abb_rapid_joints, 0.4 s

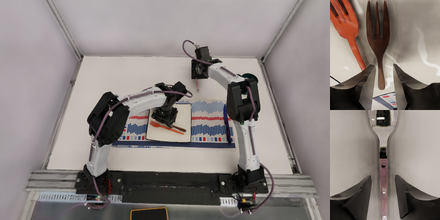R joints 18 138 112 -26 8 12, 566 -145 38, 64 4 -77, 5 -100 0, 36. L joints -46 118 88 -53 -6 -110, 272 2 33, 3 4 -100, 91 -41 1, 25. Camera -124 16 842, 50 2 -87, 2 -100 -1
T_ROB_R: MoveAbsJ [17.6,137.5,112.2,-26.5,8.3,11.6], vmax, fine, tool0;
T_ROB_R: g_MoveTo 36.0;
T_ROB_L: MoveAbsJ [-46.5,118.2,88.1,-53.3,-6.0,-109.9], vmax, fine, tool0;
T_ROB_L: g_MoveTo 25.2;

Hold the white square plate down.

T_ROB_R: MoveAbsJ [17.6,138.0,111.9,-25.9,8.3,11.6], vmax, fine, tool0;
T_ROB_R: g_MoveTo 36.9;
T_ROB_L: MoveAbsJ [-46.5,116.4,87.0,-52.3,-6.8,-109.9], vmax, fine, tool0;
T_ROB_L: g_MoveTo 25.5;
